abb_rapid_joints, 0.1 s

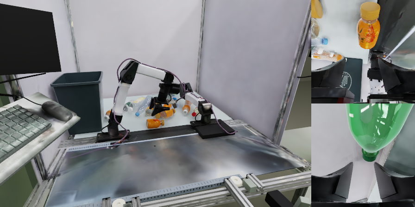R joints 6 179 156 7 9 91, 767 -213 44, 97 -6 -25, -25 -1 -97, 55. L joints -82 111 90 -83 -9 9, 73 43 124, 12 25 -96, -99 4 -12, 86. Camera -994 251 608, 91 -19 -37, -22 -98 -2
T_ROB_R: MoveAbsJ [6.3,178.7,156.0,7.3,9.3,91.5], vmax, fine, tool0;
T_ROB_R: g_MoveTo 55.2;
T_ROB_L: MoveAbsJ [-81.6,110.6,89.7,-82.8,-9.1,9.0], vmax, fine, tool0;
T_ROB_L: g_MoveTo 85.8;

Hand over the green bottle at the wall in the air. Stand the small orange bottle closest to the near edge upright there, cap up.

T_ROB_R: MoveAbsJ [6.3,177.8,155.4,7.9,9.1,91.4], vmax, fine, tool0;
T_ROB_R: g_MoveTo 54.9;
T_ROB_L: MoveAbsJ [-83.3,112.0,88.3,-84.0,-7.8,9.6], vmax, fine, tool0;
T_ROB_L: g_MoveTo 86.6;
